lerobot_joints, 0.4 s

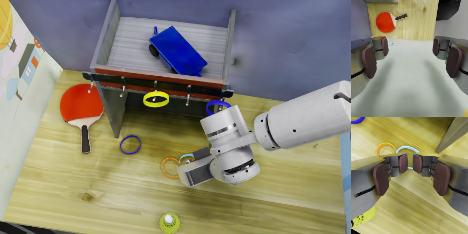R joints -1 97 133 89 -126 38 93, 447 -50 54, 36 20 -91, 48 -88 0, 21. L joints 143 -53 4 62 -111 -120 -122, 427 433 514, -1 -3 -100, -100 0 1, 102. Camera 61 -51 1092, 45 7 -89, 15 -99 0
{"right_j1.pos": -0.6, "right_j2.pos": 96.7, "right_j3.pos": 132.6, "right_j4.pos": 88.7, "right_j5.pos": -126.1, "right_j6.pos": 38.4, "right_j7.pos": 93.3, "right_grip.pos": 21, "left_j1.pos": 142.6, "left_j2.pos": -53.3, "left_j3.pos": 3.6, "left_j4.pos": 62.5, "left_j5.pos": -111.1, "left_j6.pos": -120.1, "left_j7.pos": -122.4, "left_grip.pos": 100}

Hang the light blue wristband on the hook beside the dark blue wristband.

{"right_j1.pos": -3.5, "right_j2.pos": 96.8, "right_j3.pos": 133.3, "right_j4.pos": 83.6, "right_j5.pos": -124.3, "right_j6.pos": 37.7, "right_j7.pos": 89.0, "right_grip.pos": 20, "left_j1.pos": 142.6, "left_j2.pos": -53.3, "left_j3.pos": 3.6, "left_j4.pos": 62.5, "left_j5.pos": -111.1, "left_j6.pos": -120.1, "left_j7.pos": -122.4, "left_grip.pos": 100}
